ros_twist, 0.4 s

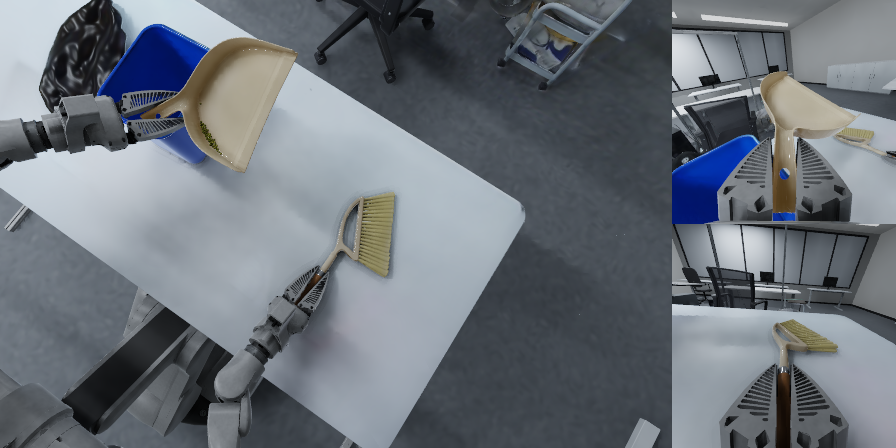R 402 -277 25, 90 -4 -43, -1 -100 7, 22. L 511 137 293, 79 -49 -36, -57 -81 -14, 45. Camera 364 -351 1104, 15 10 -98, 56 -83 0

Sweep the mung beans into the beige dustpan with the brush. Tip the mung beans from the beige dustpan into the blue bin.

right_twist: {linear: {x: -0.001, y: -0.001, z: -0.007}, angular: {x: -0.01, y: 0.00, z: 0.00}}
right_gripper: {position: 0.045}
left_twist: {linear: {x: 0.017, y: 0.119, z: 0.009}, angular: {x: 0.04, y: -0.05, z: 0.02}}
left_gripper: {position: 0.034}
